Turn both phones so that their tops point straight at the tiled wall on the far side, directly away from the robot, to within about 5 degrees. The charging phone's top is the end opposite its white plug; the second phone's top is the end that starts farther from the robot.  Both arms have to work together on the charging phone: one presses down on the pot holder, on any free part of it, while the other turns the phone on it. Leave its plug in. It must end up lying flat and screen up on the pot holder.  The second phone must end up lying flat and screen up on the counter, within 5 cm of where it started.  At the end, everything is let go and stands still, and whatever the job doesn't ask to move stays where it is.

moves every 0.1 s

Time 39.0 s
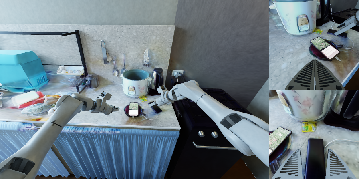C532 R546652428474577558591500541089e583582299 L474643403547566558577501436000e410588275 E500533

R506501505 L499498496
R502499503 L500498499
R498498502 L502498500
R497498502 L502498500
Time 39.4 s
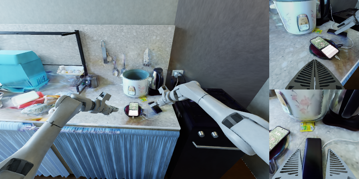C532 R548652428473577558591500542089e584581299 L473643402547566558577501436000e409588274 E500533

R497498502 L502498500
R497498502 L502498500
R498499501 L501498500
hold
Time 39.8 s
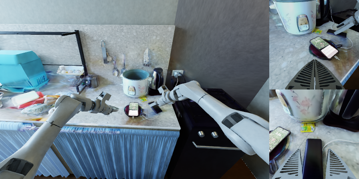C532 R548652429473576558591500542089e584581299 L474642402548566558577500436000e409588274 E500533

hold
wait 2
R499502501499501500500
R498504502499502499500
R498505501500503499500
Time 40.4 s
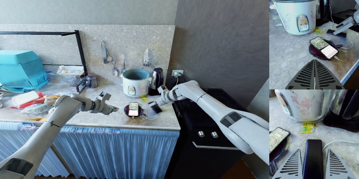C532 R547652430474576559591500541089e583581300 L474642402548566558577500436000e409588274 E500533

R499505500499503500500
R499507499499503500500
R499507498
R499506497
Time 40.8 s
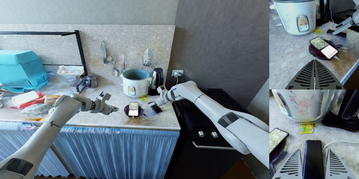C532 R547652430476576560592499538089e581582300 L474642402548566558577500436000e409588274 E500533

R500506497
R500506498
R500507498
R500507498
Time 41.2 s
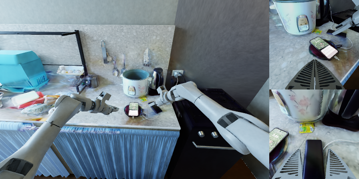C532 R547653430476577560592499538089e581582300 L474642402548566558577500436000e409588274 E500533

R500507498
R501507498
R500507497
R500508497
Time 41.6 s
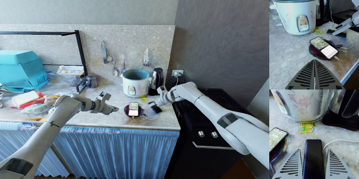C532 R547654430476576560593499538089e580582299 L474642402548566558577500436000e409588274 E500533

R500507497499500500495
R500506498499500500495
R500505498499500500492
R500504498499500500492
